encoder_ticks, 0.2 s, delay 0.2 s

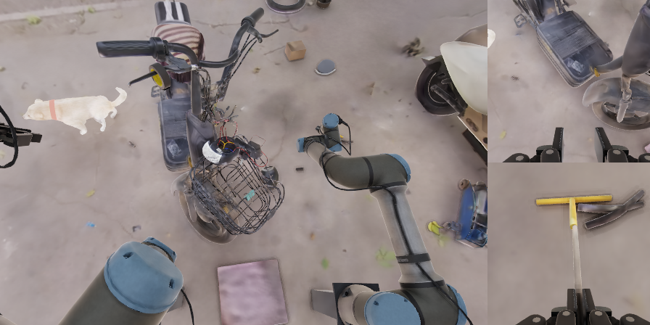R joints -82 -177 -47 -31 76 44, 889 -459 175, 29 -23 -93, -63 -78 0, 9. L joints -31 -71 -91 -103 65 80, 394 560 942, 42 -17 -89, -37 -93 0, 32. Camera 77 21 1467, 43 1 -90, 2 -100 0
1112,36,1508,1701,2913,2554,9,1701,1238,1017,874,2787,2956,32

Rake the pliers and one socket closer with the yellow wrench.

1122,27,1485,1727,2910,2564,0,1701,1238,1017,874,2787,2956,31
